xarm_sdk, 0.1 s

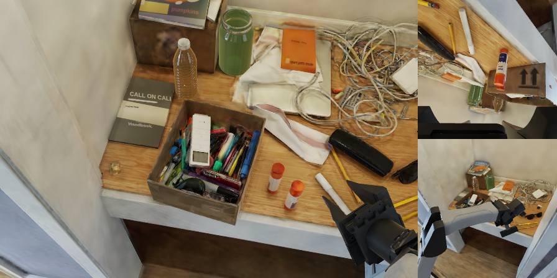R 501 -147 195, 62 41 -67, -69 70 -21, 50. Camera 165 6 816, 52 13 -84, 25 -97 0
arm.set_servo_cartesian([501.1, -146.9, 195.1, -162.8, 45.4, -122.9])
arm.set_gripper_position(570)

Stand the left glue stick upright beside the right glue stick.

arm.set_servo_cartesian([501.9, -147.5, 190.2, -163.9, 45.2, -124.0])
arm.set_gripper_position(572)
